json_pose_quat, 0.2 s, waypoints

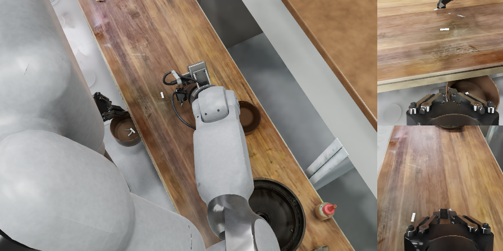R 322 150 28, 3 66 -75, 100 -5 0, 15. L 139 172 -47, 63 -9 -77, -15 -99 -1, 5. Camera 106 -327 995, 17 34 -93, 90 -44 0
{"right": {"position": [0.322, 0.150, 0.028], "rotation": [0.242, -0.677, -0.646, -0.255], "gripper": 0.015}, "left": {"position": [0.139, 0.172, -0.047], "rotation": [0.022, 0.937, -0.074, 0.340], "gripper": 0.005}}

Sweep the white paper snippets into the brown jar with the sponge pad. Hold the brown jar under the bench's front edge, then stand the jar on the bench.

{"right": {"position": [0.344, 0.150, 0.028], "rotation": [0.238, -0.683, -0.639, -0.260], "gripper": 0.009}, "left": {"rotation": [0.022, 0.937, -0.075, 0.339], "gripper": 0.000}}
